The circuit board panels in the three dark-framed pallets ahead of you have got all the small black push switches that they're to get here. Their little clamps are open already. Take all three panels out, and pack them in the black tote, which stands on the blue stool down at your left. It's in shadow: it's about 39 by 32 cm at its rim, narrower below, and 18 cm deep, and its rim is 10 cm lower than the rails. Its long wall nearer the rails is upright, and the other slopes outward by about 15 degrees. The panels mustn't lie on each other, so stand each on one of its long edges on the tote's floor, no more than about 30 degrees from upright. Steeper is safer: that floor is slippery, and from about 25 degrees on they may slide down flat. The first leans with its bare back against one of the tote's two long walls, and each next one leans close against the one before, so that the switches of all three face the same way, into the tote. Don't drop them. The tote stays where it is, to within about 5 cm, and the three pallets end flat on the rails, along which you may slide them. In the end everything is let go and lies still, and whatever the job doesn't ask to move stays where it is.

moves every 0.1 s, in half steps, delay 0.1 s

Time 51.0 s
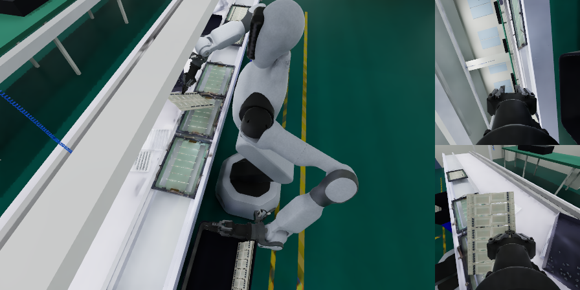C558 R446725483452575454432501573007e561646555 L488730294401496513493598479037e609663317

R491488432496508502494 L466478574495516512500
R494488430494506500494 L467478573495516512500
R491486430494506500494 L467478573493514510500
R491488432494508500494 L468478574493514510500
R492488431494508503494 L468480574493516510500
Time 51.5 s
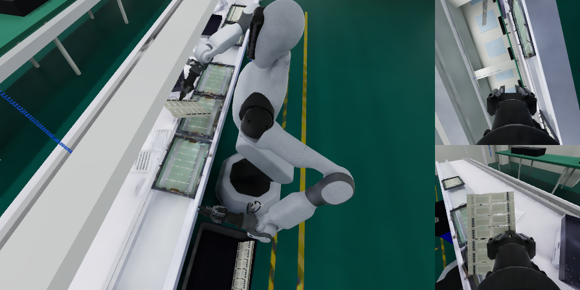C558 R444723468448573456439504579007e552646554 L481726311404489525483595474037e608666315

R492488431494508503494 L470480572493516510500
R495488428494506500494 L471480574493514510500
R494486430494506500494e440486486 L471480574493514510500
R492486431494508500494e438484482 L470480575493514510500e482514481
R494488432497508500494 L470480575492514509500
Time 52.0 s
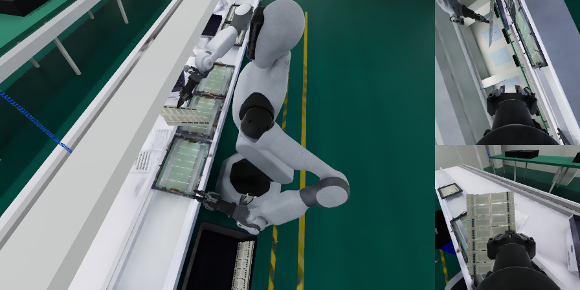C558 R442723452444572458446507584007e539645552 L474723328409485538472591470037e605670313

R494488432497508500494 L474480576492516509500
R495486431494506500494 L474480576493516510500
R495488431494506500494 L473480575493514510500
R494488432494508500494 L474480574492514509500
R496488429496508499494 L476480575492514509500
